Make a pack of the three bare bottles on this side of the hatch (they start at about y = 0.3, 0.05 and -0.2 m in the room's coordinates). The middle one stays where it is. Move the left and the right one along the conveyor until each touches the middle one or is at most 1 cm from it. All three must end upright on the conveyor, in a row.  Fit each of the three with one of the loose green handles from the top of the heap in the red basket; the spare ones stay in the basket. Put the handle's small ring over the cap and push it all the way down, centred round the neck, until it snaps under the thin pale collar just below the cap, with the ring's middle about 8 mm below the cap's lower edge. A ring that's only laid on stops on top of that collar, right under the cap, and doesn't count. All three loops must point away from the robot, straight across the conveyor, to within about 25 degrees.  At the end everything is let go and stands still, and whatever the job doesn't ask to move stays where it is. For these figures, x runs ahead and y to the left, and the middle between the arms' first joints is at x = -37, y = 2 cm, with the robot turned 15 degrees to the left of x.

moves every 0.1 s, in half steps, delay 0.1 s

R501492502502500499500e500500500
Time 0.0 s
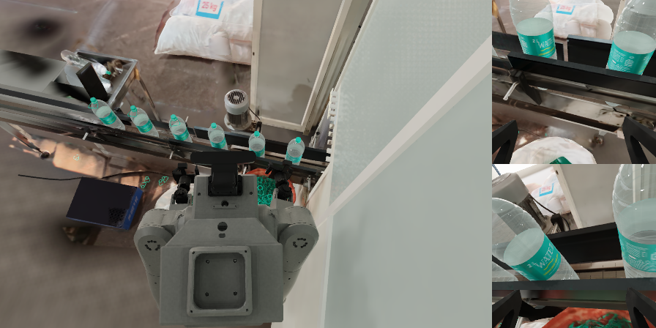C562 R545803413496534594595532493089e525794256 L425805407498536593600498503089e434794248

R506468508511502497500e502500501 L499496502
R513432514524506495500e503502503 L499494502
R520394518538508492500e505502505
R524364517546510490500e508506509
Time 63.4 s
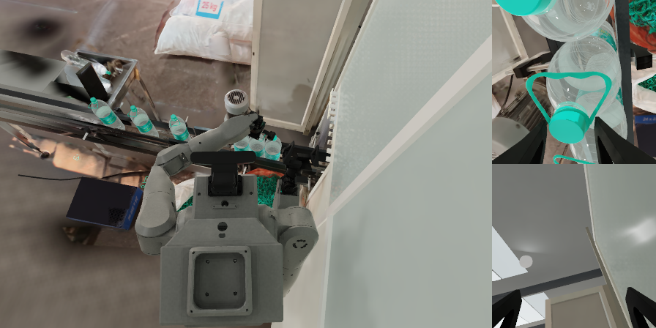C562 R556690373516406530599516497089e531798265 L517785447506596526454526415040e419755383

L503510503471500506490e520448533
L499508502477500506490
L496502505491500504490
L498512501e494474513
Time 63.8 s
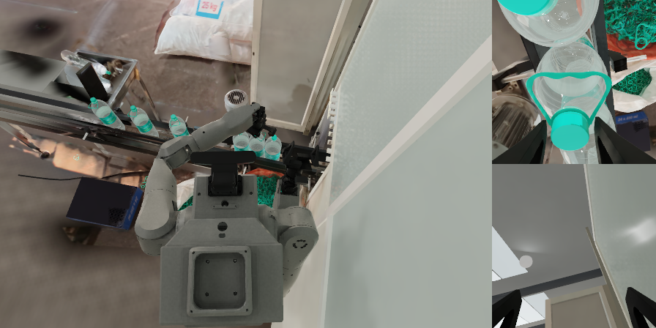C562 R556690373516406530599516497089e531798265 L517787447503600507454508412040e423748388

L501514498e485468515
L496508499
L496508499
L496512499
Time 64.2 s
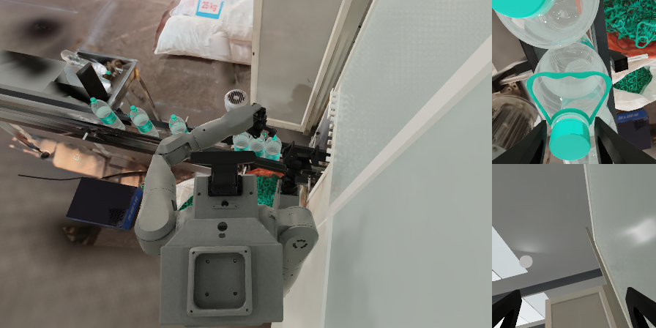C562 R556690373516406530599516497089e531798265 L517789448502600507453507412040e423744390

L496510499e491480508
L497510497e491480508
L496508499
L497510495
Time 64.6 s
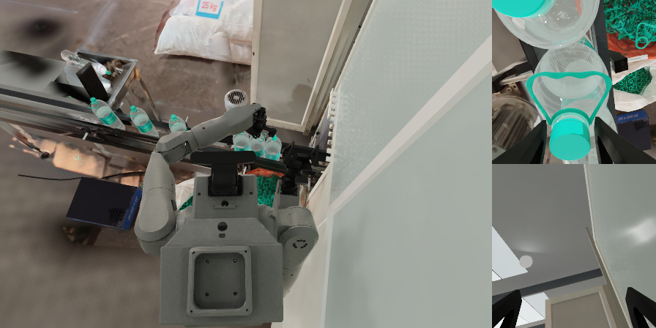C562 R556690373516406530599516497089e531798265 L517789448502600507453507412040e422742391

L497510497
L497510497
L497508497
L497508497
L500506500499500502515
L501502502499500502515
L506508500499500502527
L510506501500500500517e504478509
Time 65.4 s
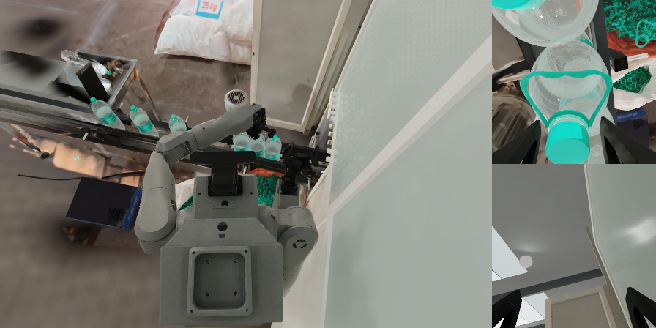C562 R556690373516406530599516497089e531798265 L516791448501600507453507412055e422741391

L525504493501500498514e511474513
L532500488500500500508
L543490489
L546490490
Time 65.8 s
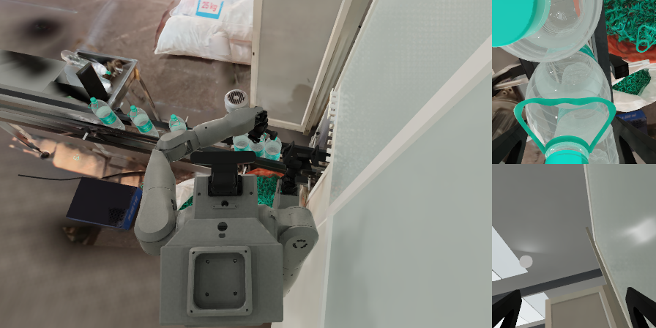C562 R556690373516406530599516497089e531798265 L520794446501600507454506412072e424739392

L549488502
L549486516e548470514
L543484525e544466515
L532478532
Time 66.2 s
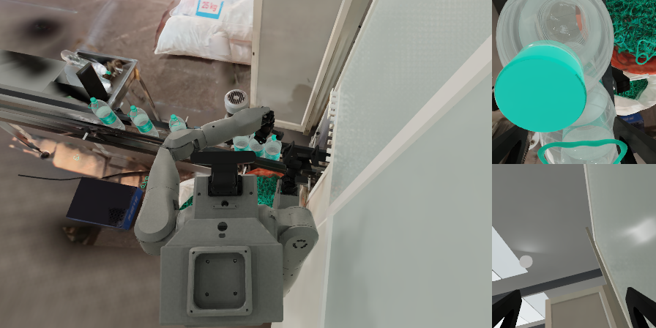C562 R556690373516406530599516497089e531798265 L527795446501600505454504411073e430738393

L526480534
L520486533
L516488532
L512486532e521474508
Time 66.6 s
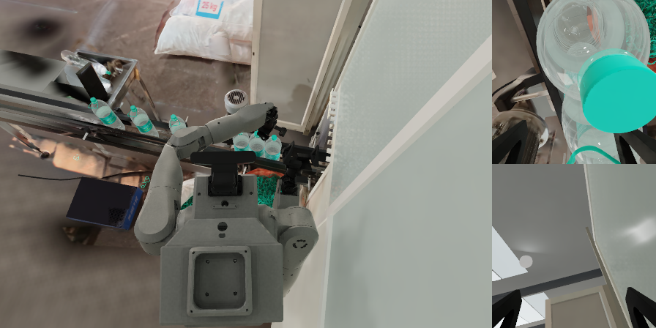C562 R556690373516406530599516497089e531798265 L531793452500600505454505411073e437735395

L506486529e512472510
L501484525
L503486520
L504490514
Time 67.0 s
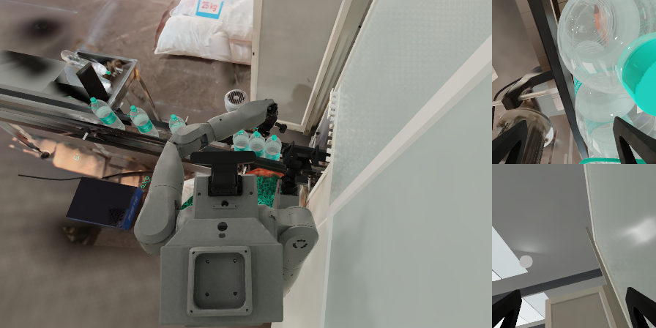C562 R556690373516406530599516497089e531798265 L531793456501600505454505411073e440732396

L509474507
L511458499
L509430496
L508410494e484440518
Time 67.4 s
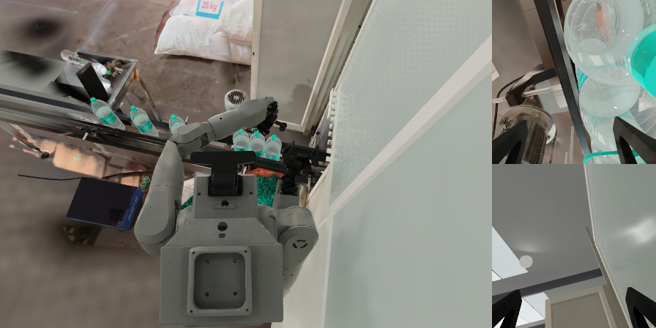C562 R556690373516406530599516497089e531798265 L532790457500600505454505411073e440730396

L504434499e488450513
L497462512
L498490508
L498504499
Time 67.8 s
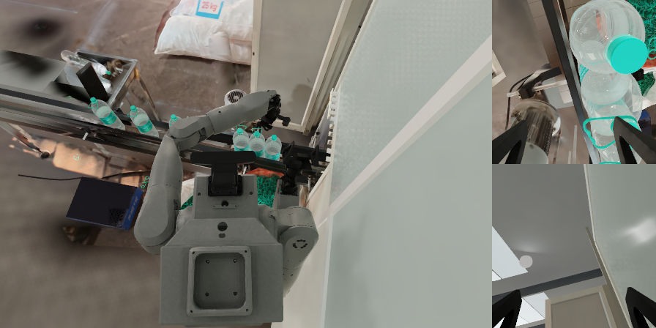C562 R556690373516406530599516497089e531798265 L534778457502600507453507412073e439722398

hold
L502494501
L501494502
L502496501
hold
L499476483500502500496
L495452465
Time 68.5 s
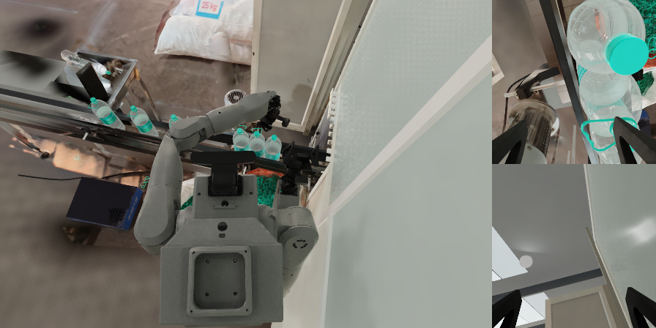C562 R556690373516406530599516497089e531798265 L533779456501600506453506412072e438722398

L491460443500510500500
L491474437502518501500
L487494428499520502500e455474504
L488500455499512502500e470474504
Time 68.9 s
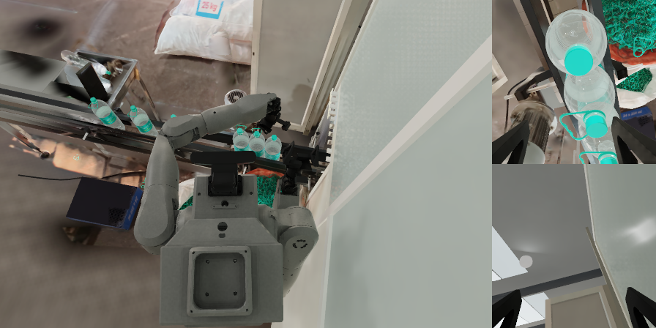C562 R556690373516406530599516497089e531798265 L532772445502600506446506416070e432719399

L490498455499514502500
L492490448502520501500
L489494430500526500500
L494498455500518500500
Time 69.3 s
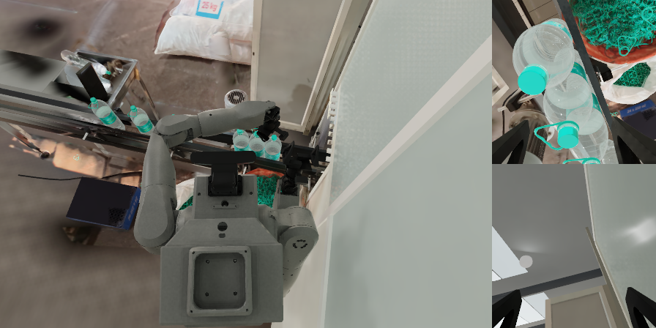C562 R556690373516406530599516497089e531798265 L530773435501600505439505421070e427717399

L492510456499516502493e484490499
L491516443499522502493e482492499
L489516428499528502500
L494508455498516499500
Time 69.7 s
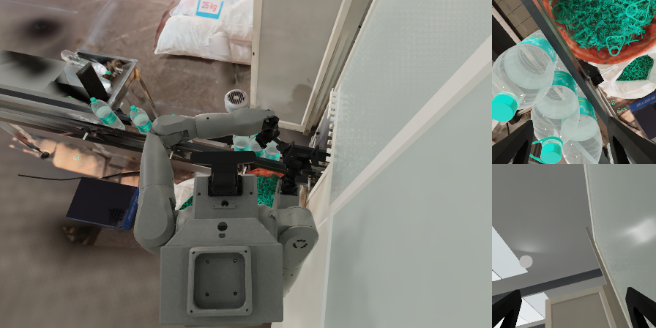C562 R556690373516406530599516497089e531798265 L529775423501600506426504433063e422716399

L495518459498516501500
L493532452499522502500
L492542435499526502500
L497528453498516501500
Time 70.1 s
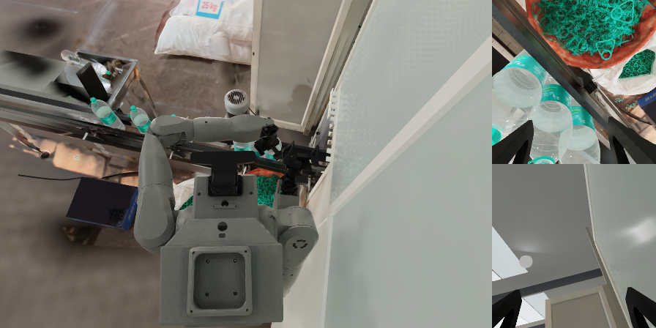C562 R556690373516406530599516497089e531798265 L528779413500600505418503444063e420717399

L498532462498516501495
L498542462498522499495
L496554449498528499500e493550488
L495536461498518501500e495548488
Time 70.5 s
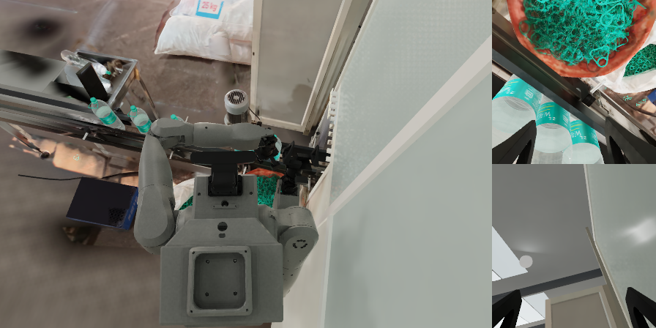C562 R556690373516406530599516497089e531798265 L527785407500600505411503454058e419720398

L496546462496516501500
L499554460498522501500
L499558458499526502500
L499538468498516501500e499550483
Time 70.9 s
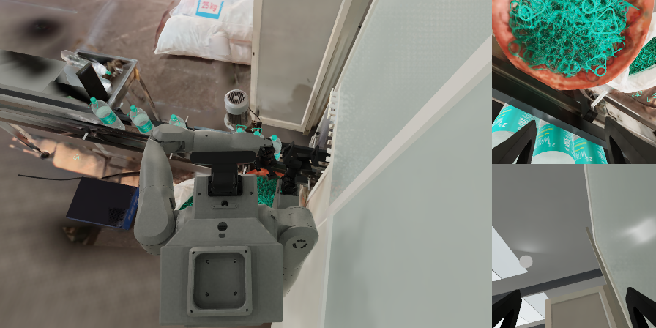C562 R556690373516406530599516497089e531798265 L526796399500600504405501469058e418729396

L501540469496516499495e496562478
L503554459496522499495
L495572453495526503500
L498542470498516501500e498554477
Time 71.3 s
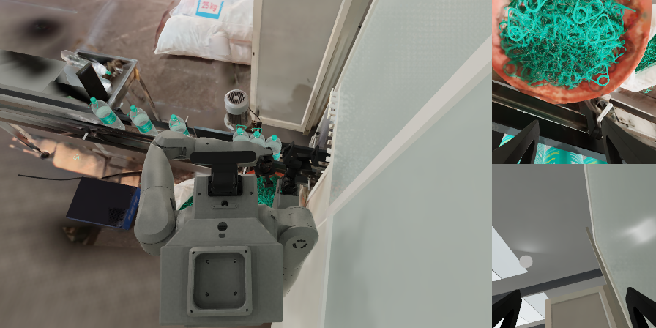C562 R556690373516406530599516497089e531798265 L526804394500600504402501480053e418736393

L501538473498516499500e498562470
L502554463496522499500
L493574452495526503500
L498544470498514501500e497556468
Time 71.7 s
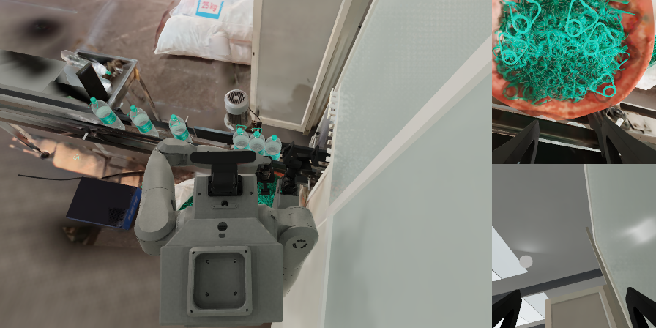C562 R556690373516406530599516497089e531798265 L526815386500600502400500498053e418746388

L503536476500514500495e496564462
L502554465496522499495
L492576450495526503500
L494546469496514501500e496554462
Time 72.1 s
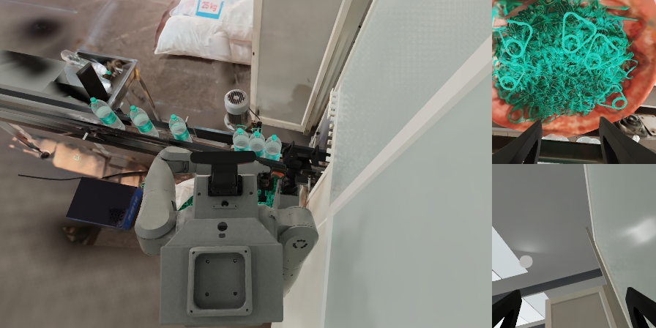C562 R556690373516406530599516497089e531798265 L526825380500600502401499512048e418756383

L502538480498514499500e497562453
L502554470498518499500
L490578455495520503500
L495550465496514501500e497554453
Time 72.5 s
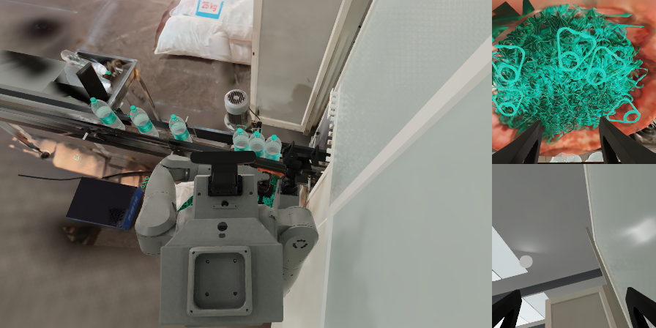C562 R556690373516406530599516497089e531798265 L526833377500600503403499522048e418764377

L503534490498506499500e499558446
L503540490498504499500e500554448
L493552479497504503500
L495542482
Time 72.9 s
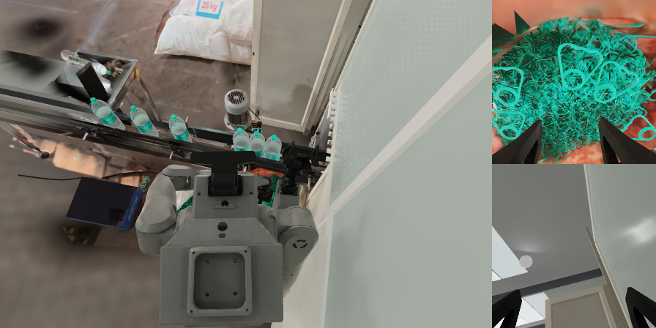C562 R556690373516406530599516497089e531798265 L526843373500600501404500529048e418773368

L500524494e500532465
L501516502e499534460
L500520492
L493528481
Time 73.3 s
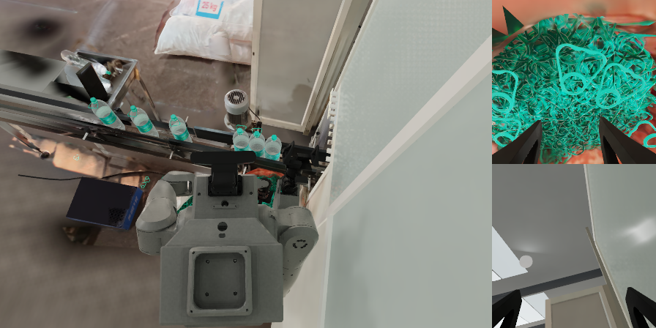C562 R556690373516406530599516497089e531798265 L527846374501600503404500530048e419778363

L498520493
L500516500e501522473
L500516500e501526467
L499514487
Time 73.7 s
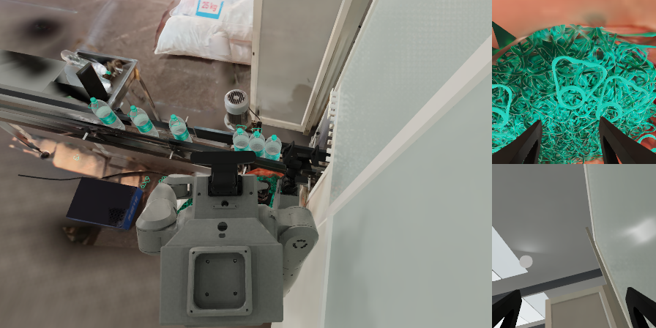C562 R556690373516406530599516497089e531798265 L526850373500600502405500530048e419781360

L496512486
L499504498
hold
hold
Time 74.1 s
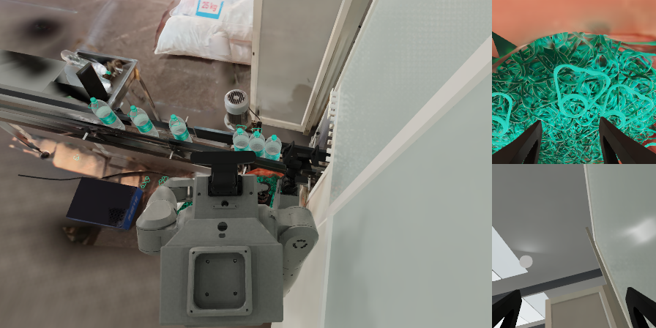C562 R556690373516406530599516497089e531798265 L526852371500600501405500530048e419783357

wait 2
L495518496500516500462
L488540492500532500462
L488542492500536500477
L489528503499534502500e497508489
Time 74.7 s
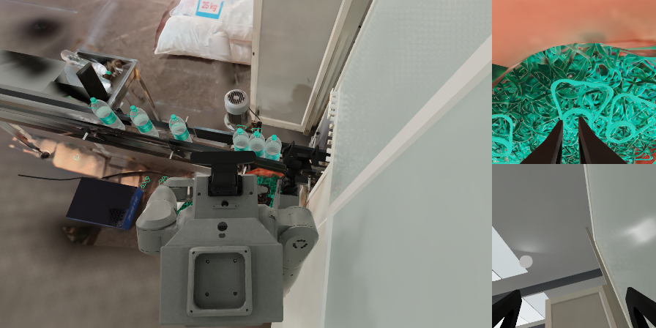C562 R556690373516406530599516497089e531798265 L525856369501600500409501541013e419783357

L495514511502520501500e500516479
L499516502
L496524484
L498524487
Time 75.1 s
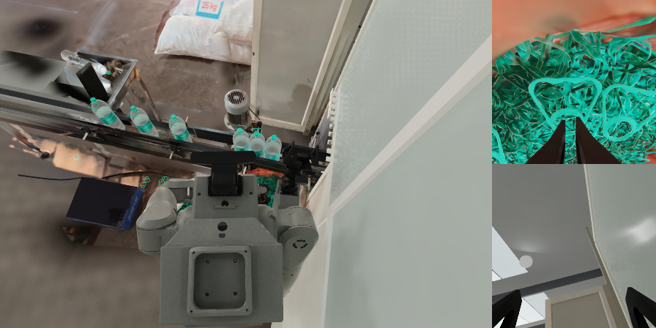C562 R556690373516406530599516497089e531798265 L524860372500600502416499555009e418784356

L499516498
L500510500
L502508507500494500500
L507506512500490500500
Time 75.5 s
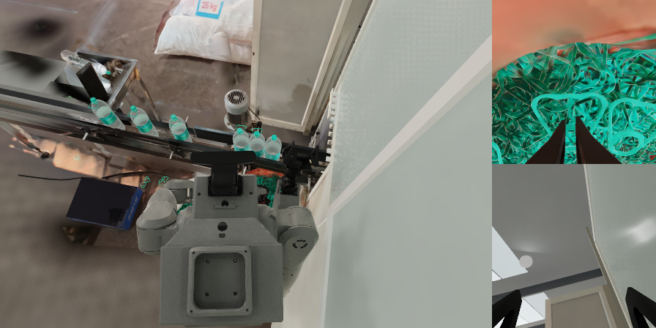C562 R556690373516406530599516497089e531798265 L524862371500600501416500555009e419784355

L517506528499482502500e525514486
L524506540499476502500e535514487
L526508541499472502500
L529506537500474500500
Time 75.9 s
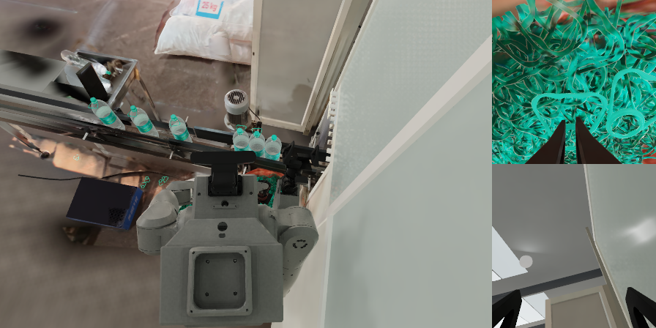C562 R556690373516406530599516497089e531798265 L527862377500600500410500545009e422786354

L523506527500480500500
L516506517500486500500
L507488504499494502500
L502474499
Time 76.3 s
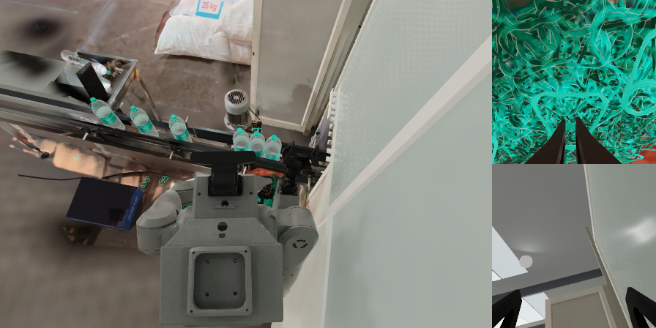C562 R556690373516406530599516497089e531798265 L531862384501600501405500531009e429786354

L504468501501500498527
L508462509504500495527
L503468518505500497537
L501468527506500500525
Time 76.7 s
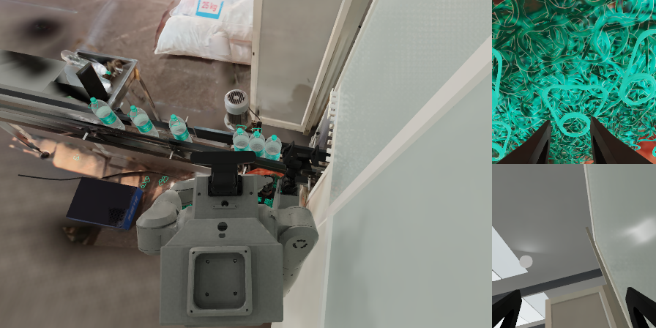C562 R556690373516406530599516497089e531798265 L532857383500600501405500531033e429786354

L501478519504500499513
L502488507
hold
hold
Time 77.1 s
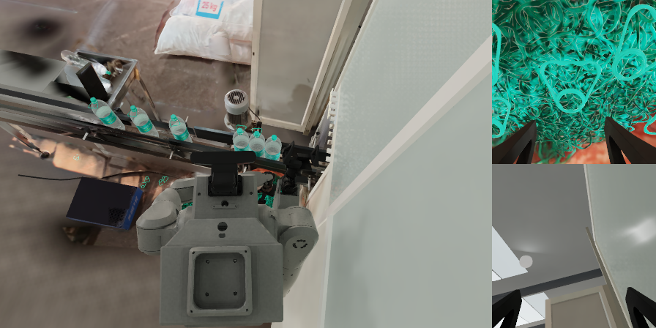C562 R556690373516406530599516497089e531798265 L532853387501600504405500531057e428785356

L501504498
L500506500
L500500500
L500500500
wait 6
L501516498
L502532499
L501538498499502502500
L500532500
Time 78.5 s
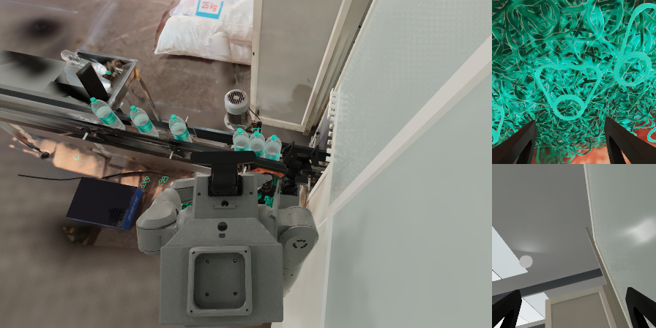C562 R556690373516406530599516497089e531798265 L531857388501600504405500531057e428785356

L507524496
L509522496
L507522496
L504518495
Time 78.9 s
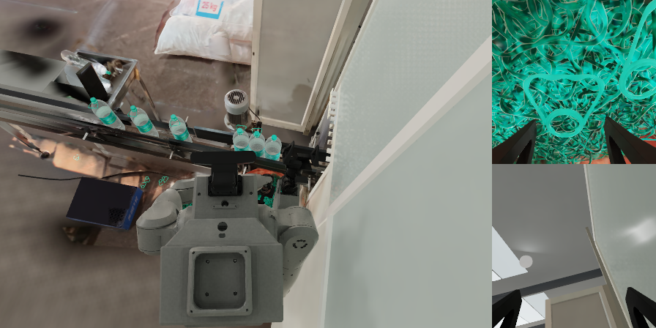C562 R556690373516406530599516497089e531798265 L531862388501600504405499531057e429785356

L504516495
L503522497
L504518495
L502510494
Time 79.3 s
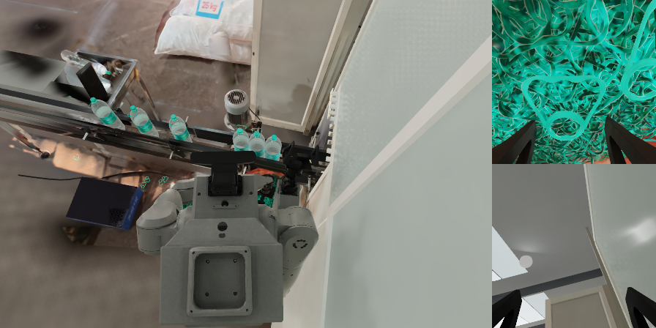C562 R556690373516406530599516497089e531798265 L532863388500600504405499532058e430785355

L502504494
L502500492
L504498493
L504498493499502498460
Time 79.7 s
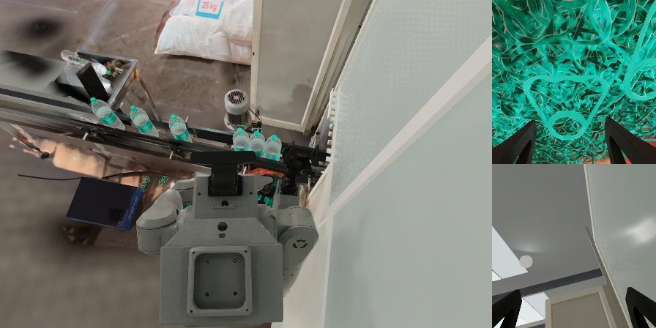C562 R556690373516406530599516497089e531798265 L532862388500600504405499532058e430785355

L502502494498502499460
L504502495498500499460
L504500495498500499460
L505500495499500498460
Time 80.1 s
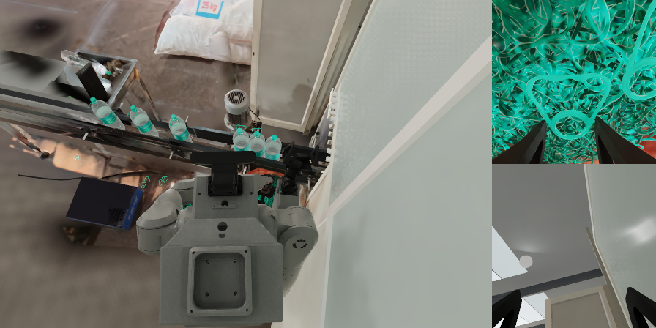C562 R556690373516406530599516497089e531798265 L532862389500600504405499532041e430785355

L503500497498500499460
L503500497
L503500497
hold
L500502500
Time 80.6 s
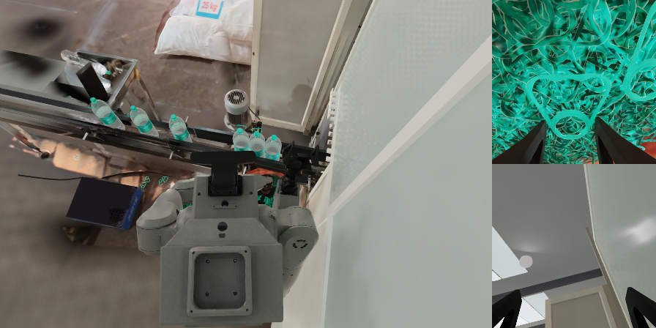C562 R556690373516406530599516497089e531798265 L532862388500600504405499532041e430785355

L500500500
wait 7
L500474500
L500446500
L502412509507486498490
L503394520512474495490
L500398529512468493490
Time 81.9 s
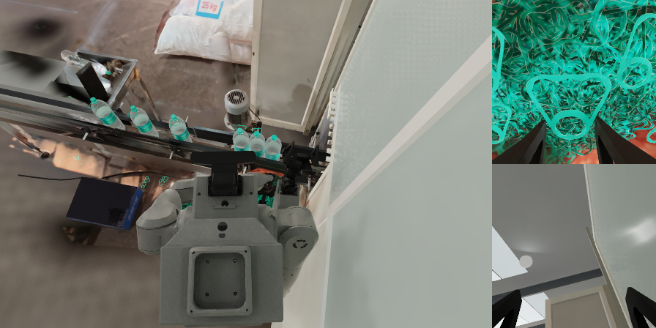C562 R556690373516406530599516497089e531798265 L533851387501600504403500526041e429785356

L497412532513464491490
L497418541513462491490
L496420545513464491490e483478529
L497420547514464487490e484472535
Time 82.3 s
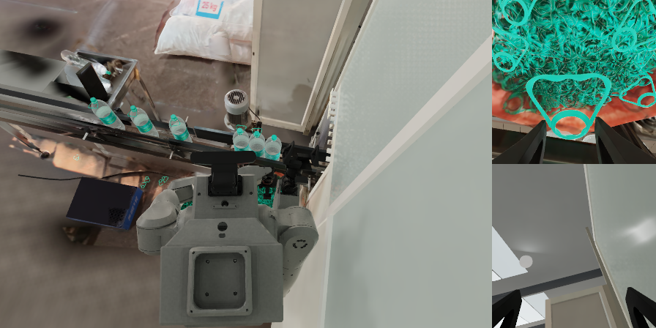C562 R556690373516406530599516497089e531798265 L533834394505599512400505500041e426784357

L495416555516466488490
L494414557515464485490
L496418551513466483490
L498422543511466482490e487478523
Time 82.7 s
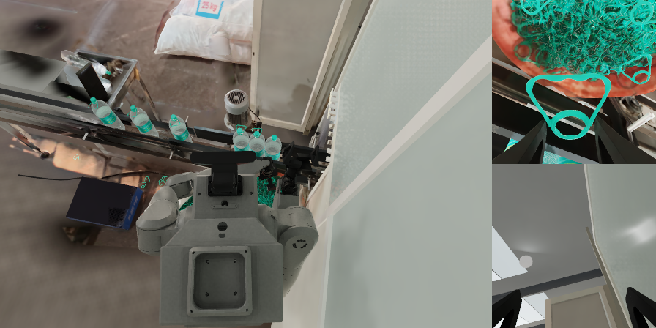C562 R556690373516406530599516497089e531798265 L533818403511597522404516476041e424781361

L496422545511466482490e485474529
L495414553512466481490
L497412553512466481490
L500416550509466482490
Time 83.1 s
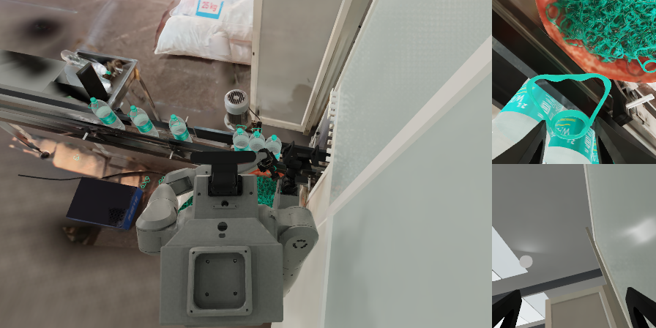C562 R556690373516406530599516497089e531798265 L533805410516594530415529457041e423778364

L503416547507466483490e508466538
L508410550506464485490e517452551
L510396559507462490490
L518396561505462491490
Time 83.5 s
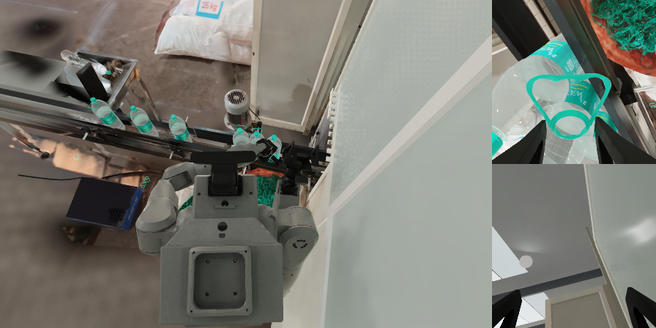C562 R556690373516406530599516497089e531798265 L532788422517590540435540436041e425772370

L526402562505462491490
L531414559504472493490e547438553
L535422560506484493490e542438549
L521456543505492497490
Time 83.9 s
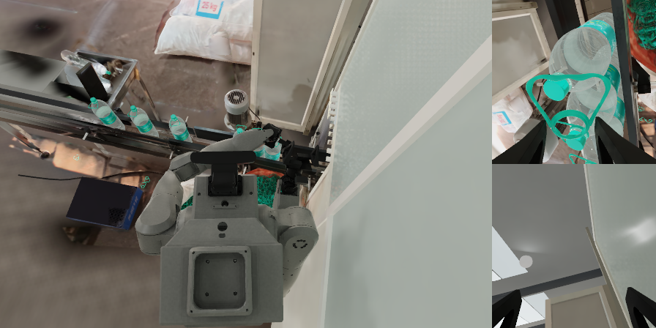C562 R556690373516406530599516497089e531798265 L536771434512589545454545424041e433763379

L510492517
L506514502
L504518501
L503514503
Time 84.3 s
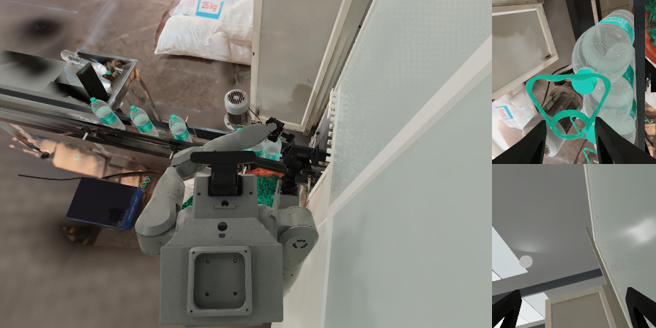C562 R556690373516406530599516497089e531798265 L538768438511588547456546423041e436759382

L505510504e495496503
L504506501e495492505
hold
L499490504
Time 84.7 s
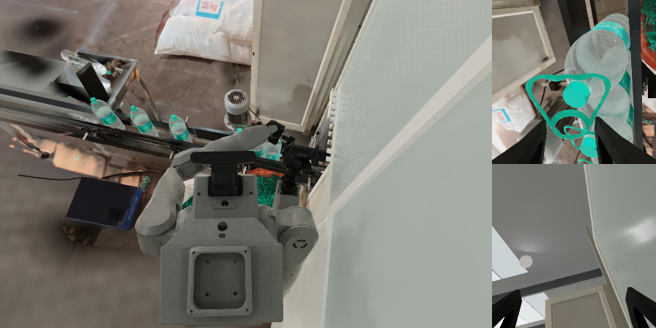C562 R556690373516406530599516497089e531798265 L540773437511589545455545423041e436760381

L500488506
L501490504
L499492502
L499496502
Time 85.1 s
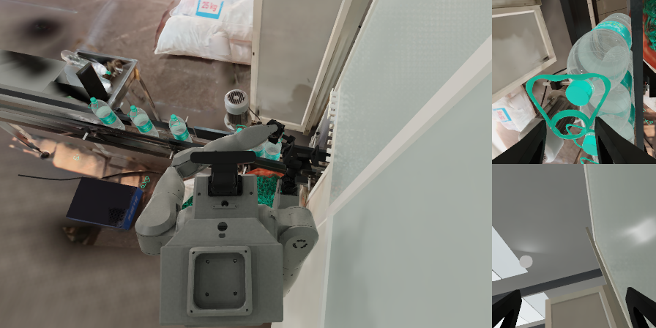C562 R556690373516406530599516497089e531798265 L540772438511588546455546423041e436760382

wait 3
L499506502
L499512502
L499514502
L499516502
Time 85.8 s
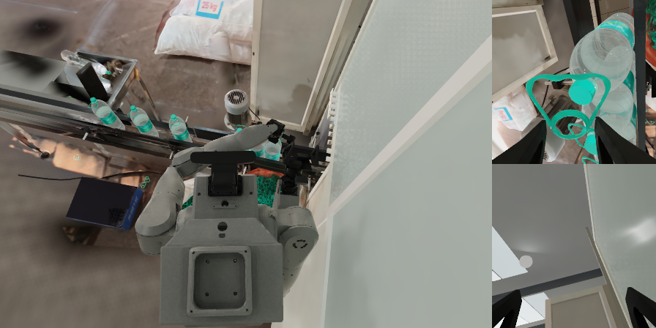C562 R556690373516406530599516497089e531798265 L540772438511588547456547423041e436760382

L500520500
L501520498
L501520498
L501520498
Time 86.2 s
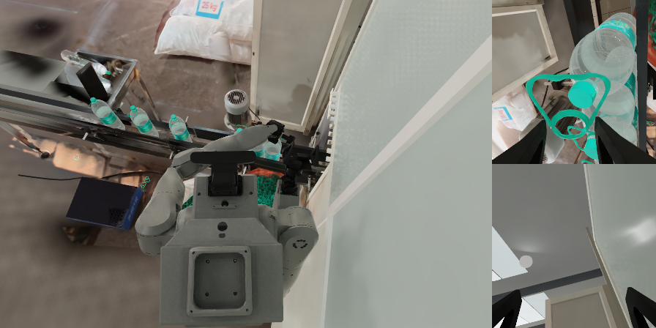C562 R556690373516406530599516497089e531798265 L540773439512588547456547423041e436761381

L501520498
L501520498
L501522498
L501520498
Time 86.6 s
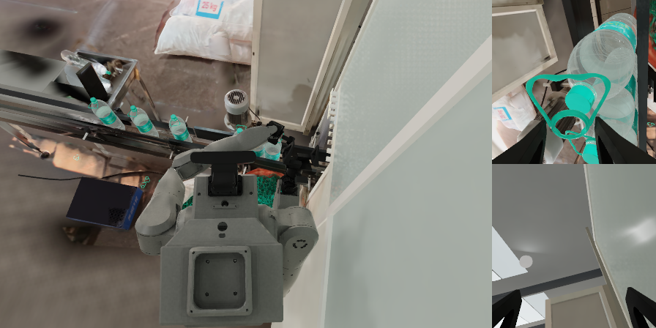C562 R556690373516406530599516497089e531798265 L540776439512588547457547423041e436762380

L501520496
L501520498
L501520498
L501520498
